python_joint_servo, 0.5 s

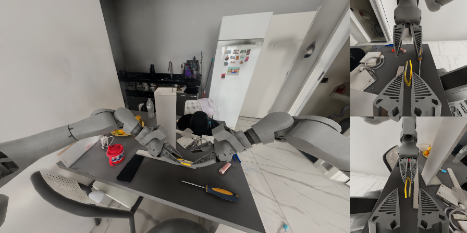R joints -53 -64 13 -143 39 -52 59, 373 -68 129, 19 73 -65, 98 -17 9, 67. L joints 3 69 51 -125 -39 28 -61, 388 5 96, -9 -74 -66, -98 19 -8, 23. Base. Camera 38 26 524, 89 -1 -46, 0 -100 0
right.servo_j([-0.930, -1.120, 0.226, -2.503, 0.676, -0.912, 1.022])
right.gripper.move(0.067)
left.servo_j([0.046, 1.204, 0.884, -2.188, -0.683, 0.484, -1.058])
left.gripper.move(0.023)
base.move(0.000, 0.000, 0.000)

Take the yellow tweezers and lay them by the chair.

right.servo_j([-0.939, -1.122, 0.235, -2.502, 0.679, -0.915, 1.029])
left.gripper.move(0.000)
